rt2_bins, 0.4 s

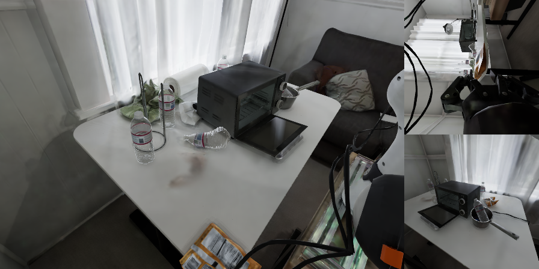R 126 465 21, 78 -63 3, 1 -3 -100, 56. Camera 135 572 530, 52 -57 -63, -69 -72 7

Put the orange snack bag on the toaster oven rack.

0 138 120 128 128 127 128 95
